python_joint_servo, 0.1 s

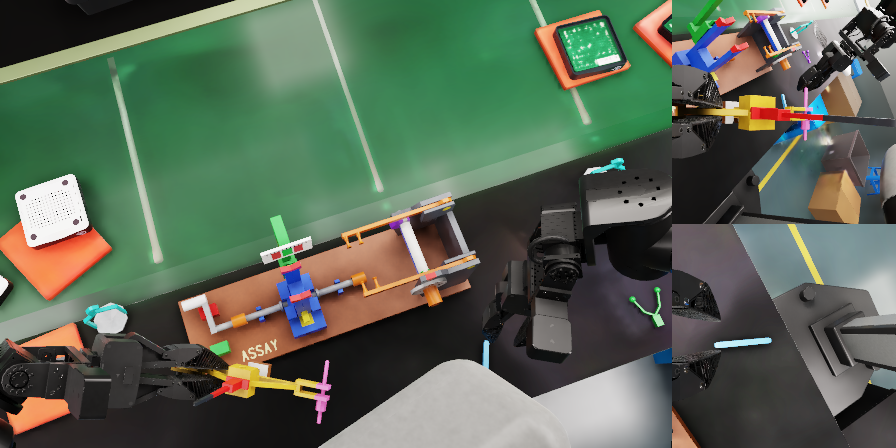R joints -53 -75 86 -117 15 -21 67, 207 -248 80, -30 19 -94, 48 88 2, 29. L joints -41 74 -70 -101 26 -33 -59, 281 152 197, -25 -82 -52, -86 44 -27, 8. Camera 153 38 1142, 28 -9 -96, -32 -95 0
right.servo_j([-0.922, -1.312, 1.509, -2.035, 0.268, -0.372, 1.164])
right.gripper.move(0.029)
left.servo_j([-0.711, 1.299, -1.221, -1.763, 0.458, -0.575, -1.033])
left.gripper.move(0.008)

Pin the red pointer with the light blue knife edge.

right.servo_j([-0.891, -1.236, 1.525, -2.019, 0.399, -0.324, 1.150])
right.gripper.move(0.030)
left.gripper.move(0.000)
